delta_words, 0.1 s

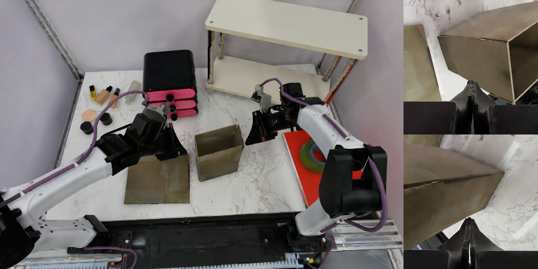R 140 726 400, -71 69 17, 67 57 47, 0. L -74 684 342, 53 70 49, 82 -56 -9, 0. Camera 858, -2 86 51, 100 2 0

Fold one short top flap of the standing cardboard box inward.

R up 2 away 2 tipaway 1 L right 1 up 2 away 2 tipaway 1
